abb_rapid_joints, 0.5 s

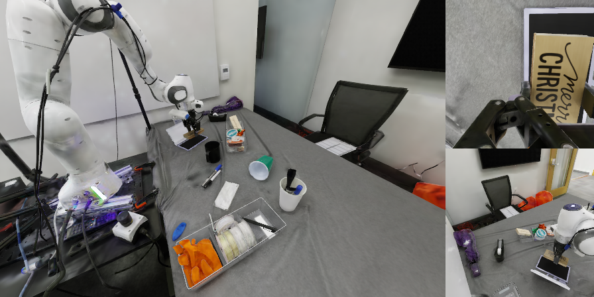R joints 25 22 1 -130 0 152 -2, 477 236 79, -2 -1 -100, -45 90 0, 52. Camera 292 -648 553, 33 75 -57, 90 -44 -6
MoveAbsJ [25.1,22.5,0.9,-130.1,0.2,151.8,-1.8], vmax, fine, tool0;
g_MoveTo 52.3;

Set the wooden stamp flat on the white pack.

MoveAbsJ [12.6,6.3,-3.5,-135.7,1.8,134.4,-24.8], vmax, fine, tool0;
g_MoveTo 12.4;
